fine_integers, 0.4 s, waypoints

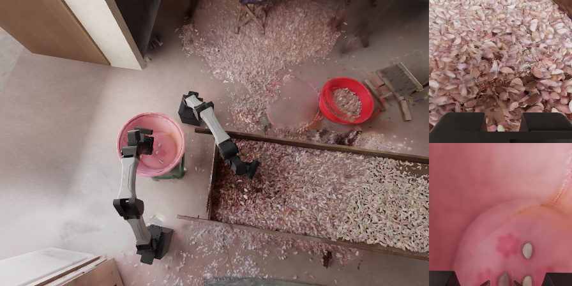R -138 61 299, 1 48 -88, 100 1 2, 31. L 437 35 343, 74 -19 -65, -26 -97 0, 8. Camera 299 -158 1476, -6 28 -96, 98 22 0
-13790,6125,29943,-19335,-19537,-5136,3061,43729,3464,34326,27356,-3567,12638,795

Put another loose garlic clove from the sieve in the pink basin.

-13785,6142,30027,-19328,-19548,-5143,3074,44011,3117,35926,27116,-3462,12872,229
